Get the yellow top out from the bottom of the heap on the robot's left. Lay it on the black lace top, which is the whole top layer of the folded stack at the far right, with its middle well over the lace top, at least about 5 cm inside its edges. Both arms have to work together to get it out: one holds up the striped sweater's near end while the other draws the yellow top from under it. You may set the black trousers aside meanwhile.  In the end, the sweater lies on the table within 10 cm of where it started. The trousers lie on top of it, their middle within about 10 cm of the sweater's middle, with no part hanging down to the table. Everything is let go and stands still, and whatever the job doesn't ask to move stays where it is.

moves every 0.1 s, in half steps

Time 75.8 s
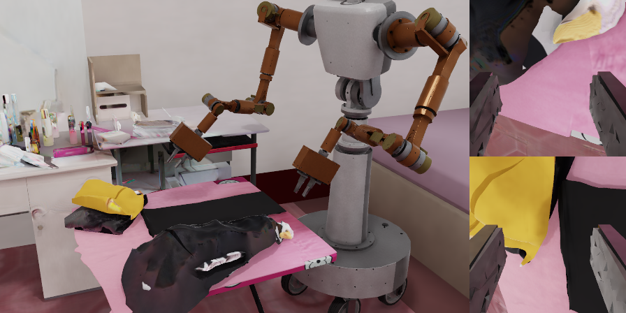C520 R438684731435574482571567520031e536645810 L560689669450585481579553531031e621621602 E500549

hold
hold
hold
hold
hold
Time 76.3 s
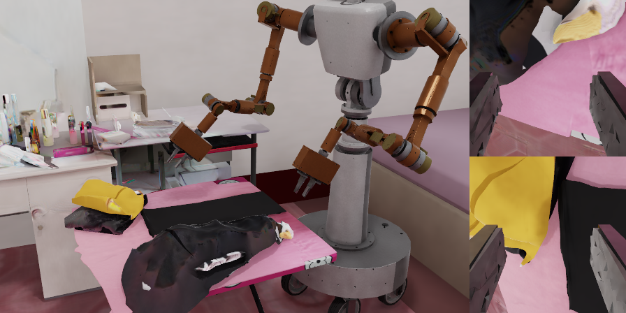C520 R438684731435574482571567520031e536645810 L560689669450585481579553531031e621621602 E500549

hold
hold
hold
hold
hold
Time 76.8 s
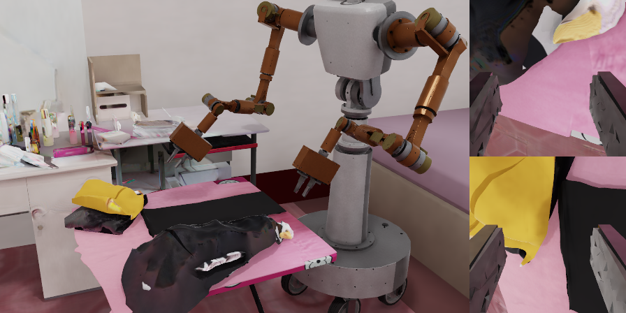C520 R438684731435574482571567520031e536645810 L560689669450585481579553531031e621621602 E500549

done
